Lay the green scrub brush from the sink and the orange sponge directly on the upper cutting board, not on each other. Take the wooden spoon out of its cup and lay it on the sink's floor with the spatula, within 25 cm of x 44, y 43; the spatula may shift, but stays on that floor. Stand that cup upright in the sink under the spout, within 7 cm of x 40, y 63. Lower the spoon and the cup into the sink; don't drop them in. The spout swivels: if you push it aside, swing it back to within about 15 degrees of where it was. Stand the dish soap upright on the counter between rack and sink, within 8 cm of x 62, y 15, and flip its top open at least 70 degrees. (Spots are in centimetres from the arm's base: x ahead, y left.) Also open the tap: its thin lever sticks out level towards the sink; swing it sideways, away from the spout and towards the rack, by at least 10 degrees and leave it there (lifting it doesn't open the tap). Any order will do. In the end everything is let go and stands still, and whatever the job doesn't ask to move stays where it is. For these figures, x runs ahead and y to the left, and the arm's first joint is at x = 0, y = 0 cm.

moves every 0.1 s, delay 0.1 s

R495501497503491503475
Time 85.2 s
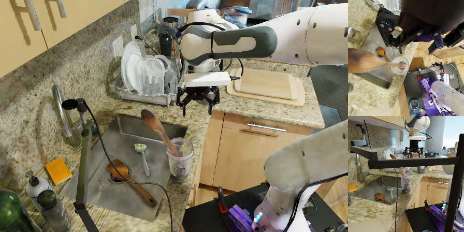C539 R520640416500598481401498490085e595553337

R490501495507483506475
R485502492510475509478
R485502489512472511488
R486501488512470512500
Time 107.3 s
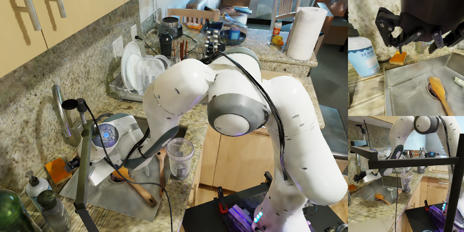C539 R408683402450576541437499423085e532575360

R423524515507503506500
R415531533506502505500
R432530526505500503500
R450526512504498501500
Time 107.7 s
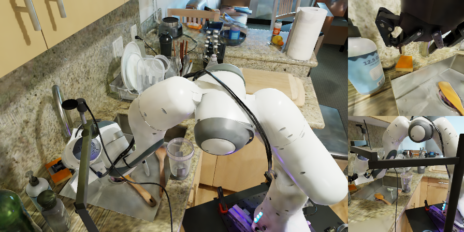C539 R394685405448571547431498427085e525583357

R467520499503497500500
R477513491502496499500
R482509491502496499500
R484509492502496499500
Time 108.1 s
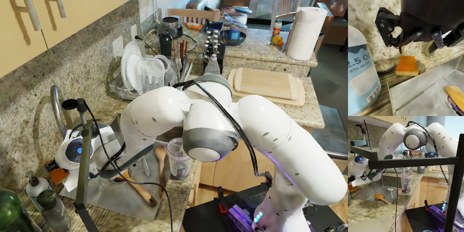C539 R387689408447570548431498428085e519592359

R486508494502497499500
R488504496
R490500497
R493496499
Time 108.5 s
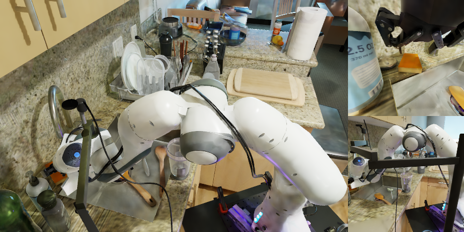C539 R385692406447570548433500426085e518594360

R497495500
R500496501
R502497501
R503498500
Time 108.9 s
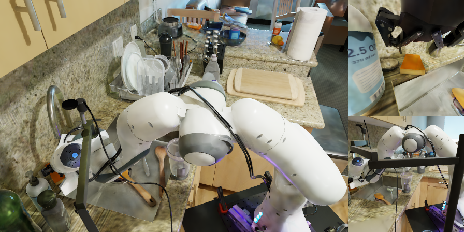C539 R383691406446569548433500426085e517596360

R503499499
R503499499
R503499499
R503499499
R503499499
R503499499
R503499499
R503499499
R503499499
R503499499
R503500499
R503500499
R502500499
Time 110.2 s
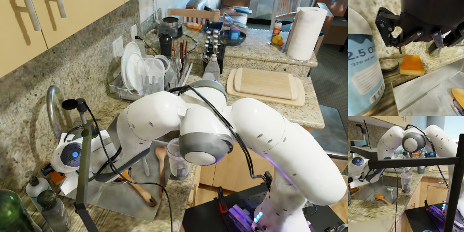C539 R383691406447569548433500426085e517595360

hold
hold
hold
hold
